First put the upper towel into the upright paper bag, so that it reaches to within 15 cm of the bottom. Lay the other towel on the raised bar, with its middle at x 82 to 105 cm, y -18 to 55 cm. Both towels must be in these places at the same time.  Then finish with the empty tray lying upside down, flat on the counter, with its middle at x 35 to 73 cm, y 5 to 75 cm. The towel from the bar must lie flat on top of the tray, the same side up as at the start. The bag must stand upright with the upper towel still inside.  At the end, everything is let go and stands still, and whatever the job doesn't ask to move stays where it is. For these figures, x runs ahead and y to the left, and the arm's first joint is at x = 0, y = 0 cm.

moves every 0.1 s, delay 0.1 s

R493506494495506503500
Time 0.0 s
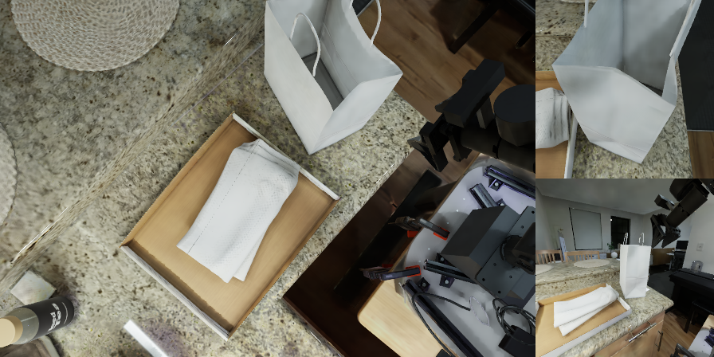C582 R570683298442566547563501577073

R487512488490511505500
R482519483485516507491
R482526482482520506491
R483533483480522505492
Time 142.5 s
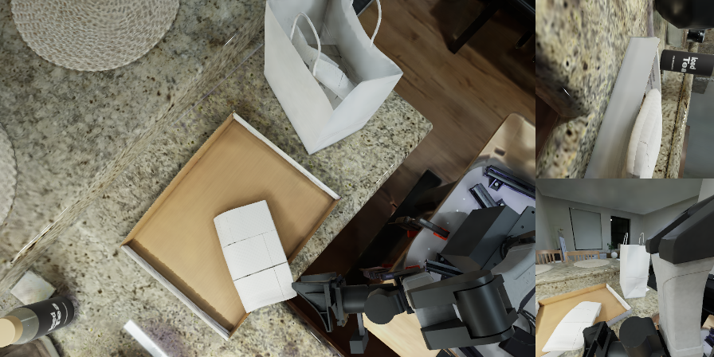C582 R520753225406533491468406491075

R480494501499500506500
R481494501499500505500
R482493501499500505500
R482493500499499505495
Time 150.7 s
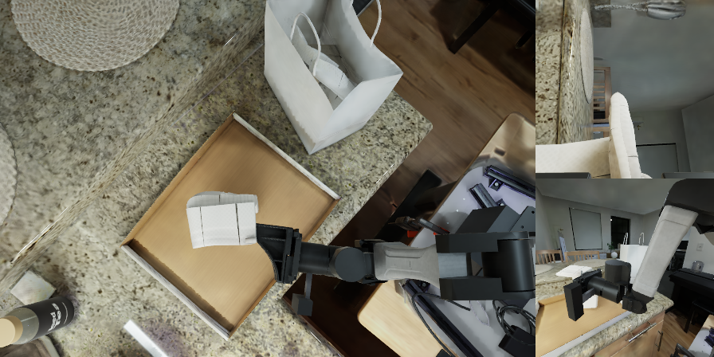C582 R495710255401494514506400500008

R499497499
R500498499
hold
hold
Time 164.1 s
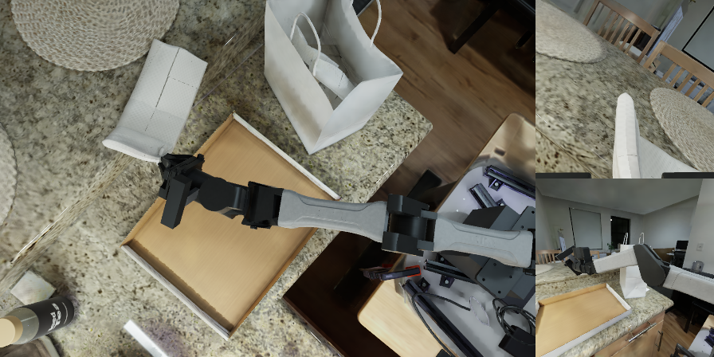C582 R450722291411515542530450581008

hold
hold
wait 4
R504504509508502496492
R508509516515504492492
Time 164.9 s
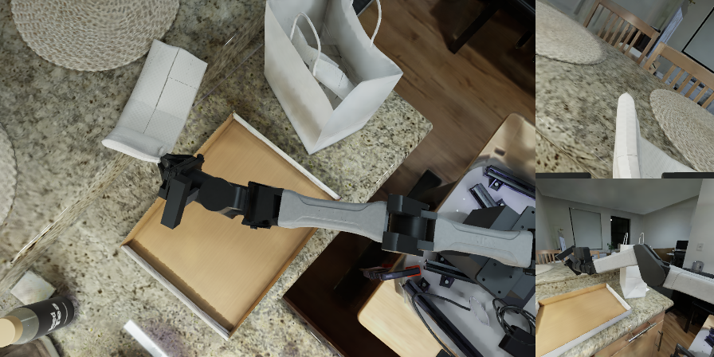C582 R449721291410514542530450581008

R511514523521506488492
R514521527524507485492
R516525529526508484492
R517523531527508484492
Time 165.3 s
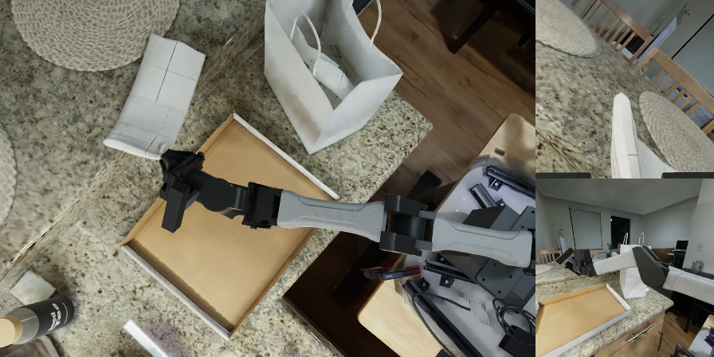C582 R450723294412512545527435571008

R519521535527509484492
R521524539526509483492
R523528543525509482492
R524530545524508481492
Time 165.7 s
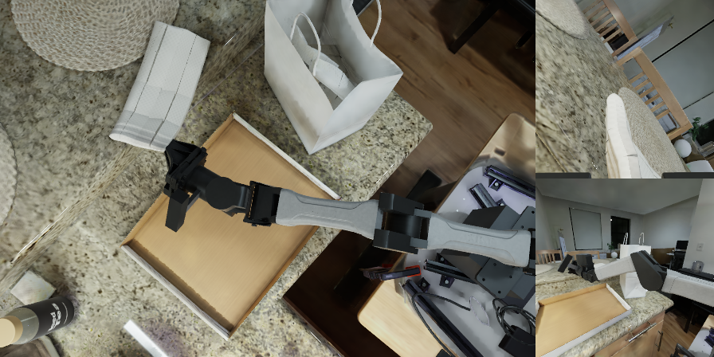C582 R453724300414506551524417551008

R524530545522507482492
R523528544521506483492
R522527544519504483492
R521526543518503483492
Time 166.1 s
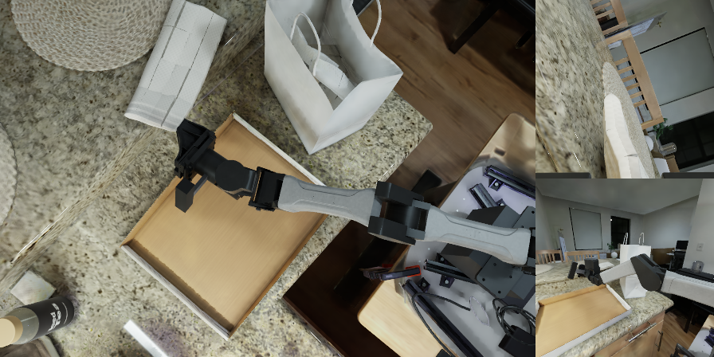C582 R458727313418503557518406531008

R519525540516501484492
R516524534514500486492
R513523527512500487492
R509522516509499490492
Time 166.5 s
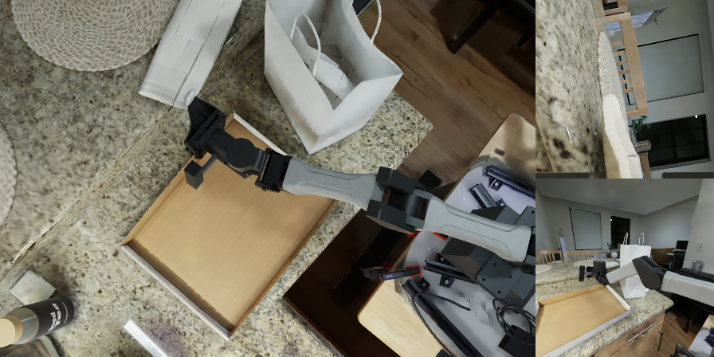C582 R463730325420502560509402516008

R507519512507499491492
R506515512506499492492
R507514514506500493492
R508515516505500493492
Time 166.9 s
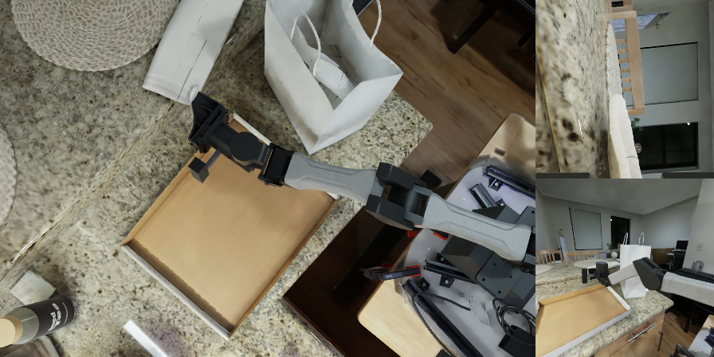C582 R464732328419502559504400509008

R508514516505500494492
R508510516505500495492
R507507515505501495492
R506507513505501496492
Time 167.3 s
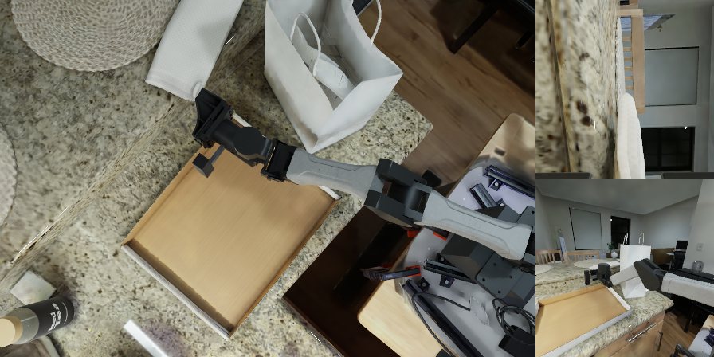C582 R465734331419503558500400505008

R505506510504501497492
R504505508502500497492
R504504507
R504504507
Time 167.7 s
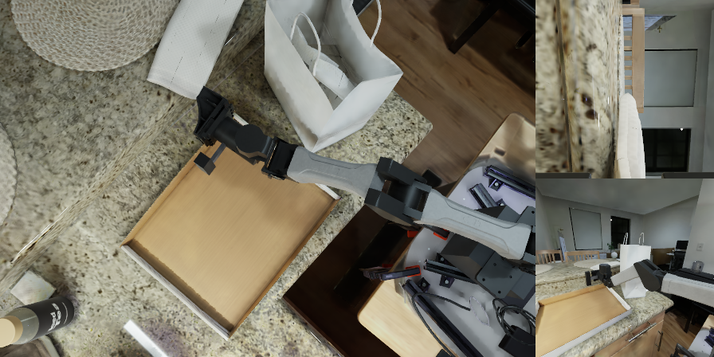C582 R466735332419503558499400503008

R504505507
R504505507
R503505505
R502505502
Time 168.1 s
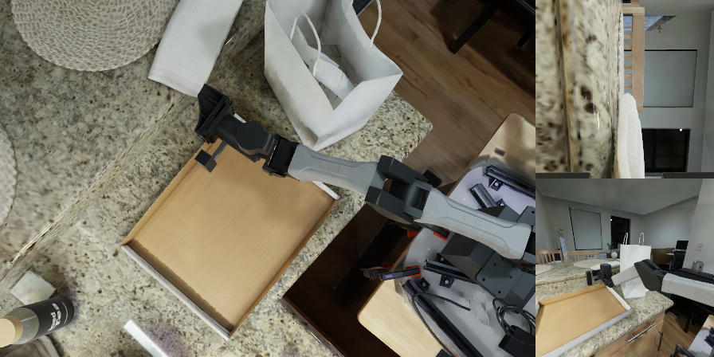C582 R467735334419503559498400502008

R500504499
R500504498
R500504498
R500504498
R500504498
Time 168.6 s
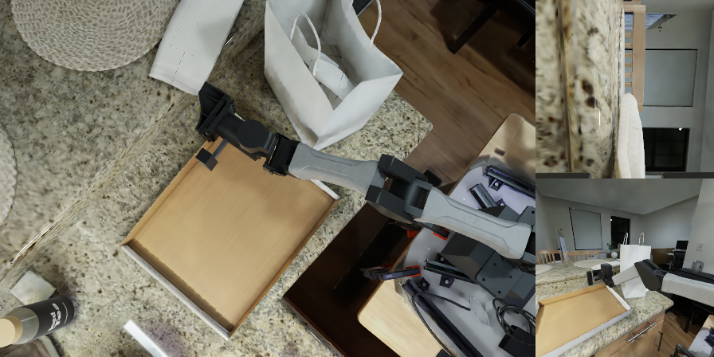C582 R467735334419503559497400501008

R499503498
R499502498
R499502499
R499502499
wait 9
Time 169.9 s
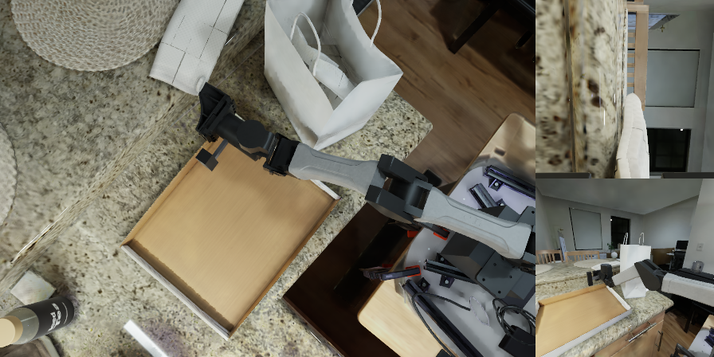C582 R467736334419504559496400502008

hold
hold
hold
hold
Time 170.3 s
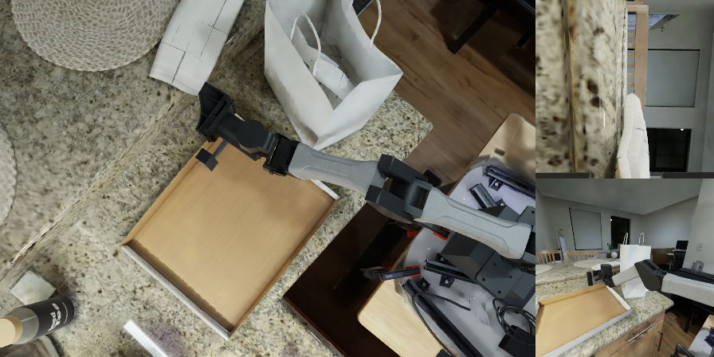C582 R467736334419504559497400502008

R500499500501501500514
R501500500501501500509
R501499500500501500508
R501497501501500501495
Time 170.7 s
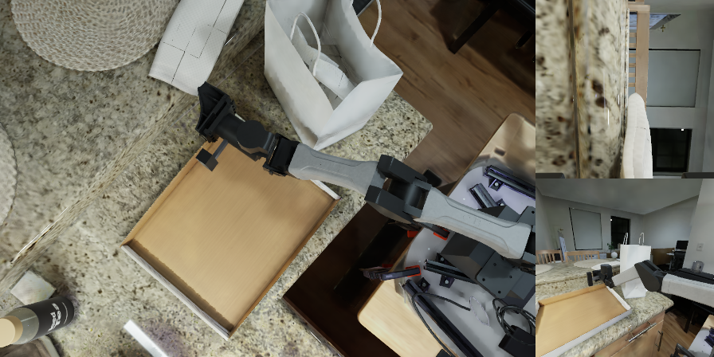C582 R467737334419504559496400502015

R500494501
R500495500
R500495500
R500495500501500501517
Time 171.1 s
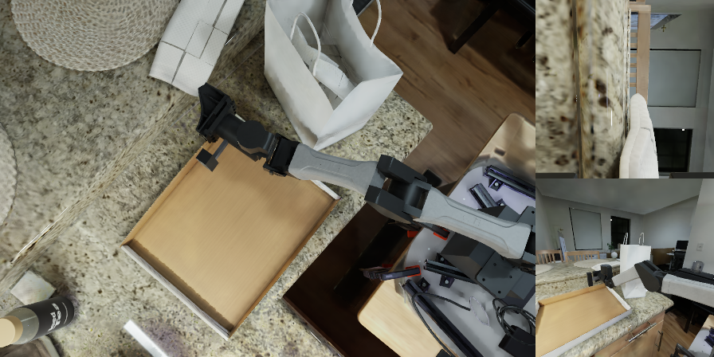C582 R467737334419504559496400502015

R500496500500500500517
R500497500500500500507
R500497500
R500497500
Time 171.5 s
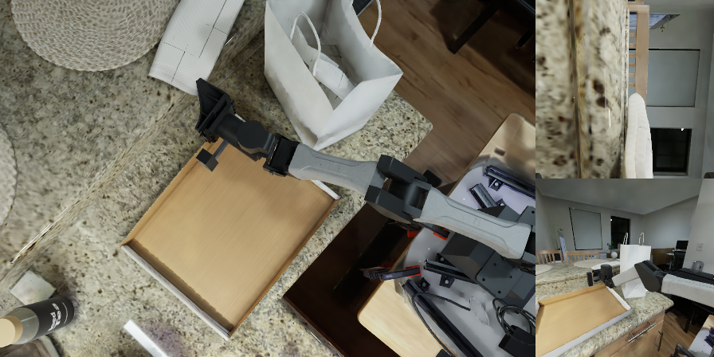C582 R467737334419504559497400502033

R500497500
R500496500
R504494496501500501509
R508492492501500501509
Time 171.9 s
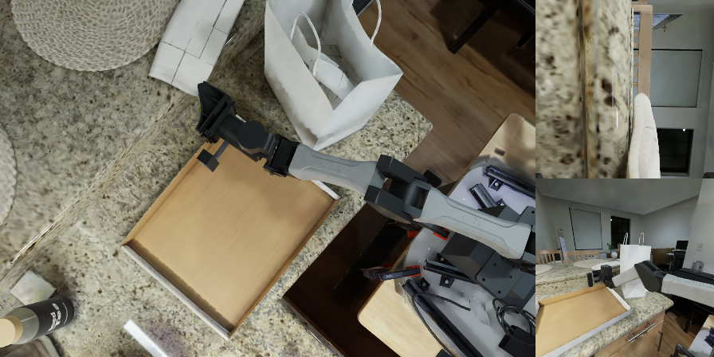C582 R468739334419504559496400502036

R515488485499501500506
R519478479
R516470475495504503500
R512469474491507504500
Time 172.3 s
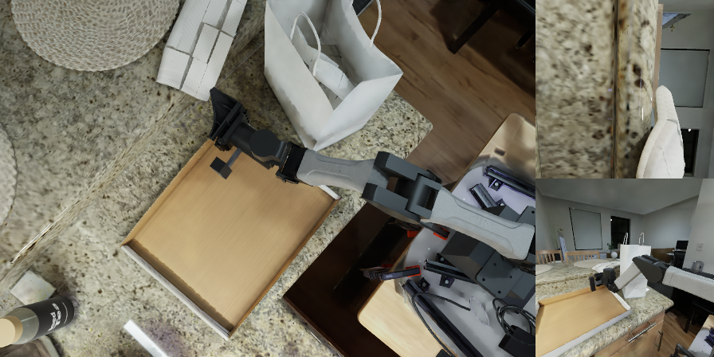C582 R476742329420509559492400505043

R509471475486511505500
R509476478482514505500
R511479481480517505500
R512480482479518506500
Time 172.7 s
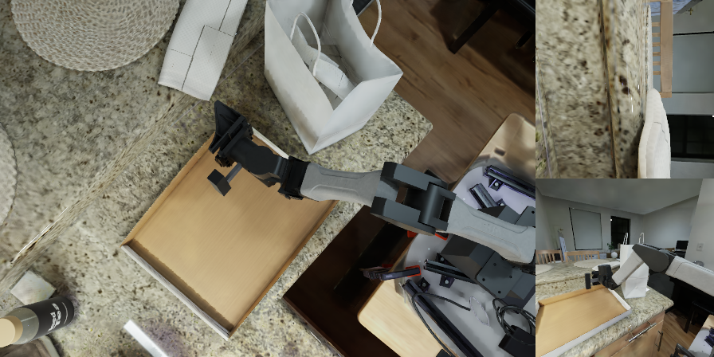C582 R478740320427522564491403522043

R513479482479519507500
R513478481479519508500
R510475481479519510500
R506471481479519511500
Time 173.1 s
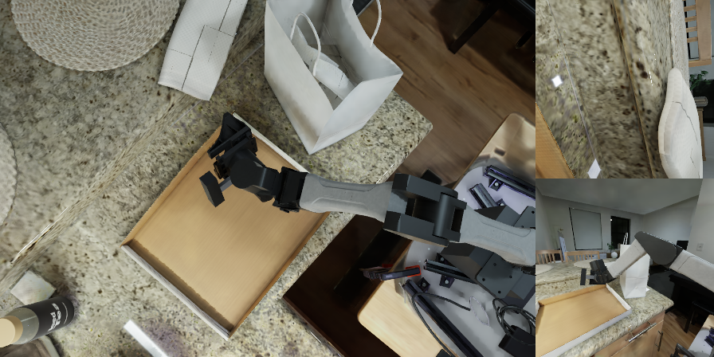C582 R485743313441542569490411545043

R502464481480520514500
R499458481481520516500
R498458482481520517495
R498462483481519516495
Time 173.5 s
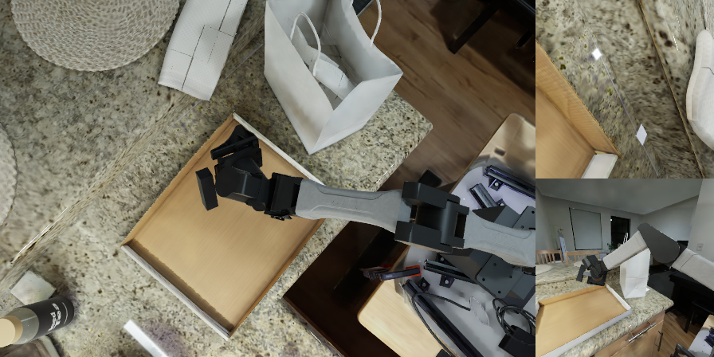C582 R490742306456558568498423564039

R500469485481519516500
R501477486480519515500
R504488486479518513500
R504497487478517512500
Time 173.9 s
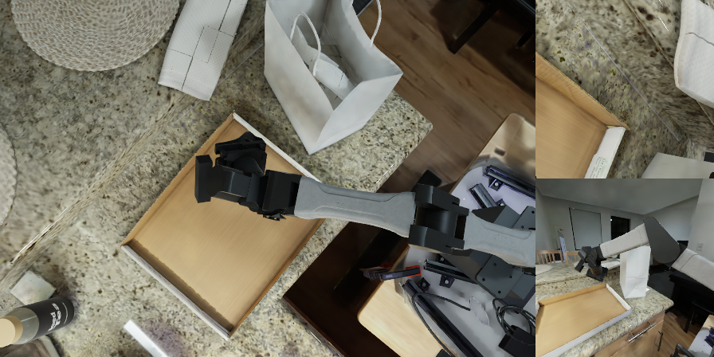C582 R494736302465569564516437576036

R507509487477516509500
R511516491476516507500
R513522494475517506500
R515525494475517505500
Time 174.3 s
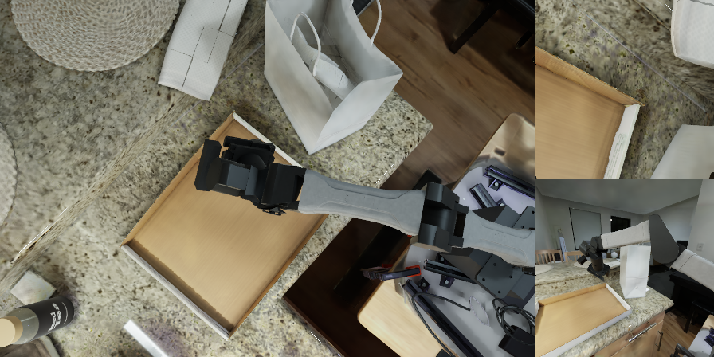C582 R499735298471578555529453583036

R514525491475517505500
R514523489474516504500
R514522488475515503500
R511519489478513503500
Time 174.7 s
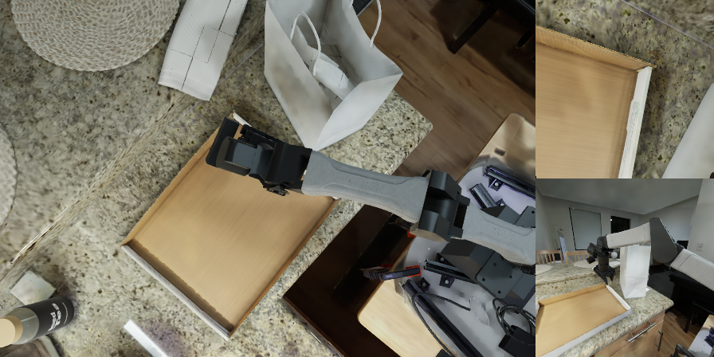C582 R506741297478589540544473585036

R509517490481511502500
R508515491486507500500
R509515491488506500500
R509515492489505499500
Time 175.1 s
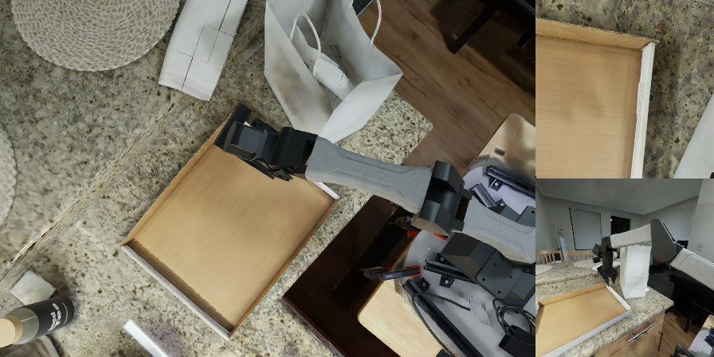C582 R509744295479594528554488583036

R510512493489506499500
R507504496490506501500
R509505496489506501500
R509504496490505500500
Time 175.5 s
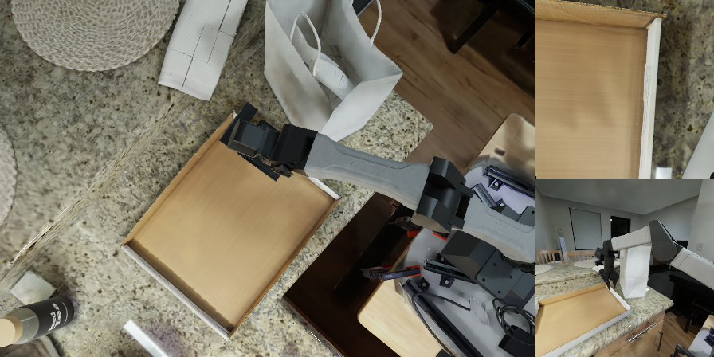C582 R512749293482596520558494581036

R504497498493504502500
R500493499496503502500
R500492498497502502500
R499491499
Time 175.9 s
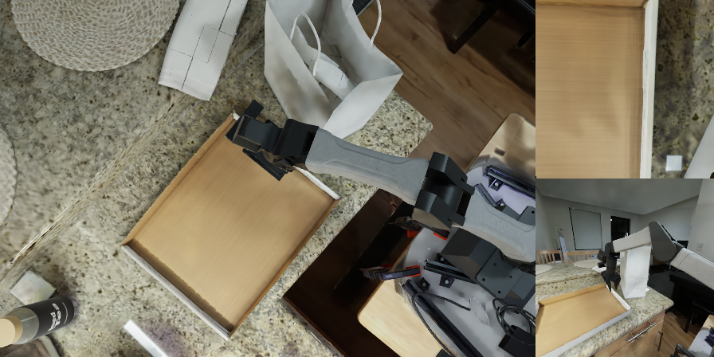C582 R513751293483597516561498579036

R499491500
R499491500
R499490501
R499491502
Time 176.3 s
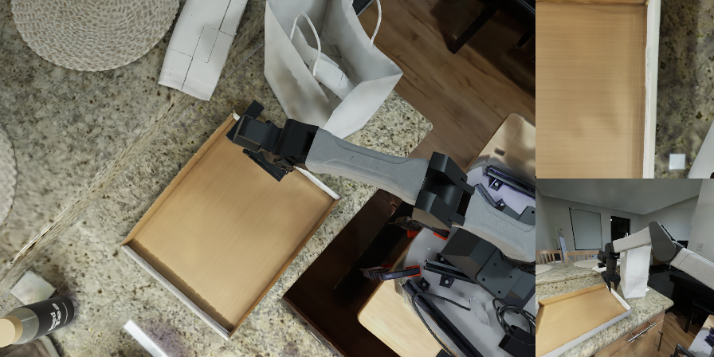C582 R513751292483597515561499579036

R499492502
R500496501
hold
hold
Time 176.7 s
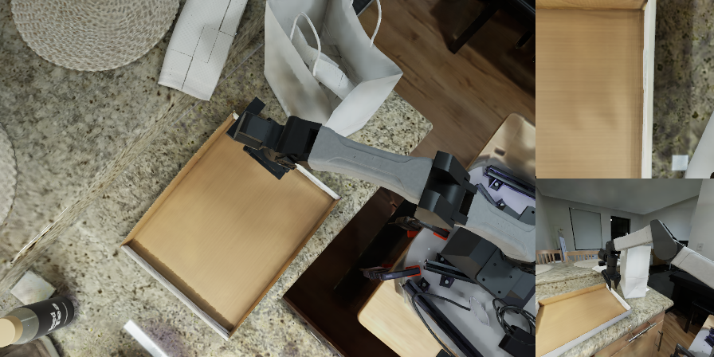C582 R513749293482597514562500579036

hold
R487495504506500506493
R475490508511500512493
R468485510515501517490
R470483510517502516500
R471486508518502515490
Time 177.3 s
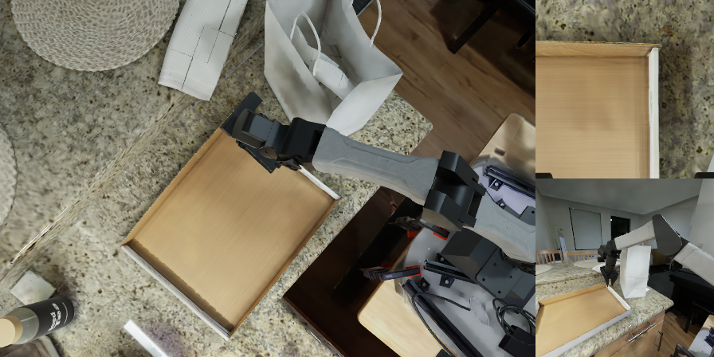C582 R503744298462589526562504578022

R471490507518502514500
R473494508518502513491
R475495511518503513500
R475495513519503513494
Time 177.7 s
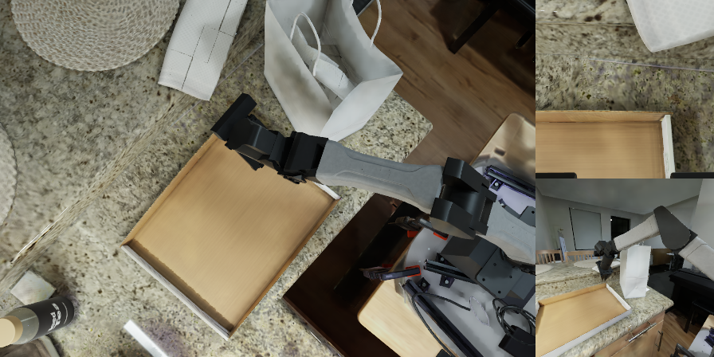C582 R490739301444572541563505578011

R475495514519503512500
R475496515519503512500
R475503516519503512500
R478516517518503509500
